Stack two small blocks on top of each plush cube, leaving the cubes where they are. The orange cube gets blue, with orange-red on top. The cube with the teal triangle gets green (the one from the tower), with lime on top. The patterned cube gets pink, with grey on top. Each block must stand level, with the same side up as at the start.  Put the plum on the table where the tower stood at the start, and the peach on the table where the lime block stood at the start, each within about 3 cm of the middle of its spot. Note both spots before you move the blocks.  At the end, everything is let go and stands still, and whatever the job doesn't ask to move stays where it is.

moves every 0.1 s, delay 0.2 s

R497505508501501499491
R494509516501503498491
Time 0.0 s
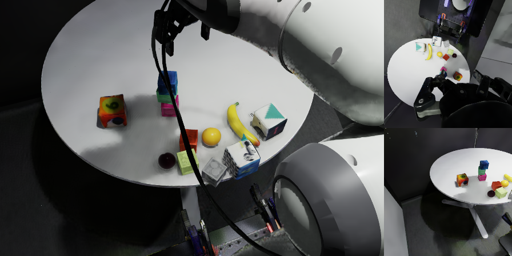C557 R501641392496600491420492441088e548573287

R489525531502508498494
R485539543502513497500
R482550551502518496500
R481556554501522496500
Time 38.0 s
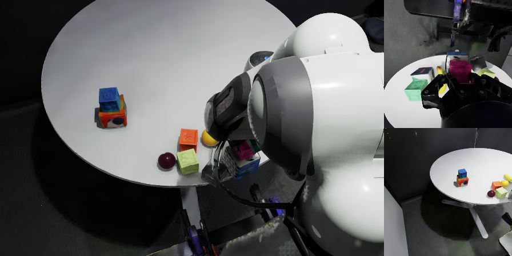C557 R541728384500600500411500455050e546576307

R500496503500500500521
R500484503500500499512
R494473503500498499500
R488463502500497499500
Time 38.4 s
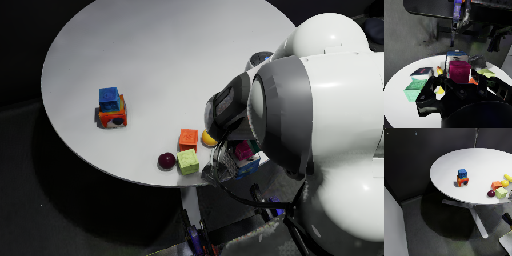C557 R541728384500600500411500455078e546576307

R470466501500490499500
R455474500500483499500
R444490498499475498500
R440503498499470498500
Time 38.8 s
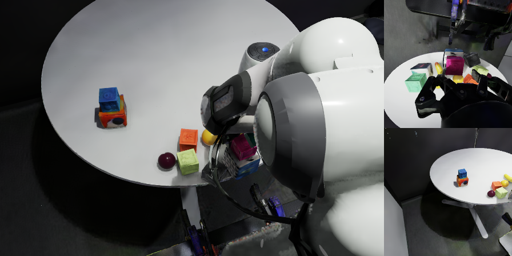C557 R536721384498600501413499450080e546574301

R441512499498467498500
R442518502498465498500
R441522506499465498500
R439525508499465499500
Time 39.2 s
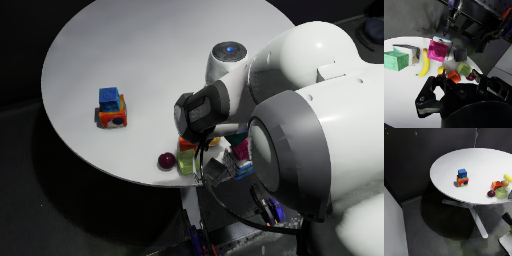C557 R518719382499600501432500427080e543574300

R438529508499466499500
R437532508499468499500
R443536509499475499500
R450539509499480499500
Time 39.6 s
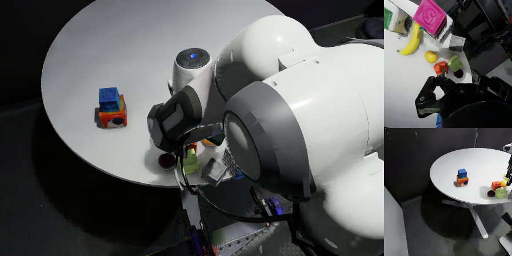C557 R500724381499600501462500408080e537576308

R466538510500488499500
R478535510500493499500
R488526509500496499500
R493516508
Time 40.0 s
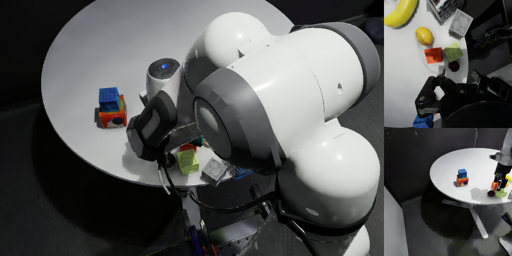C557 R487733381499600500479500402080e530581317

R495509508
R495505507
R496504506
R496504505
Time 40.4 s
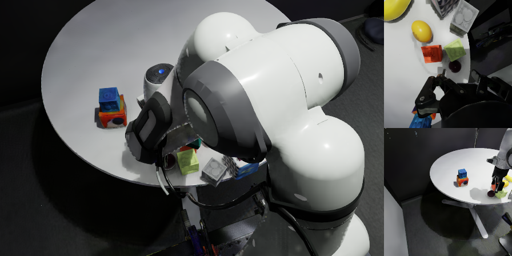C557 R486737382499600499481499402080e527583322

R497504504
R498504503
R499503502
hold
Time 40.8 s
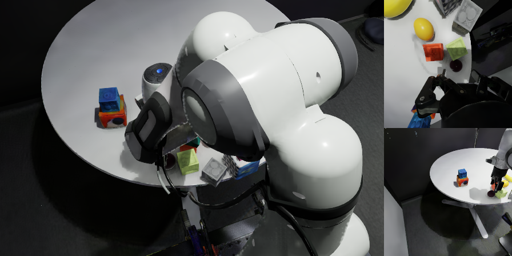C557 R485738383500600500483500401080e527584322

hold
hold
hold
hold
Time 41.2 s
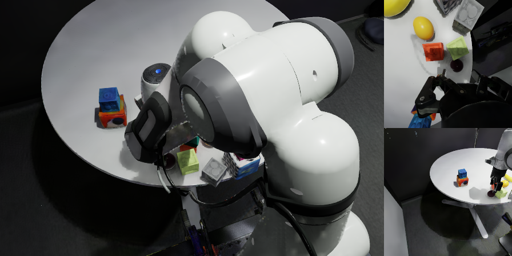C557 R485739383500600500482500402080e526584324

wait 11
R500509500
R499518502
R499530501
R500540501
R500541501
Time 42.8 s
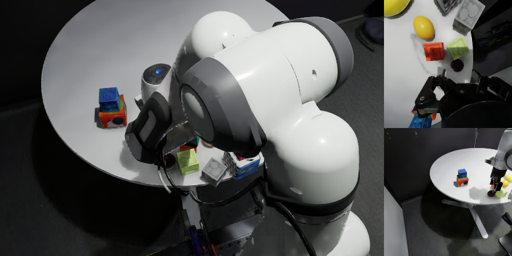C557 R484739384500600500482500402080e526585325

R500539503
R500528505500501499492
R500519507500500499492
R500512506500500499487
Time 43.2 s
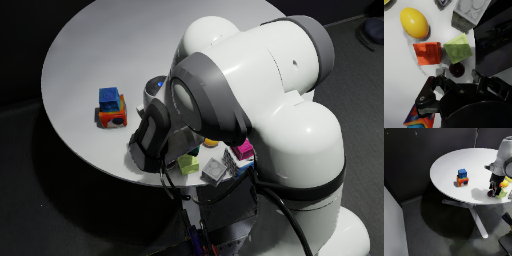C557 R485748382499600500482500402079e523589330

R500508506500500499493
R501506505500500499488
R501506504500500499493
R501507504500500499460
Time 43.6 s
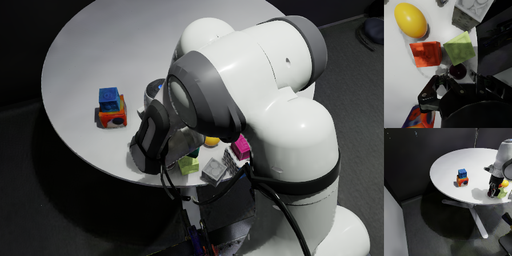C557 R484751383499600500482500402064e522591332

R501506503500500499460
R500506502500500499460
R500505501500500499460
R500494501500500499460
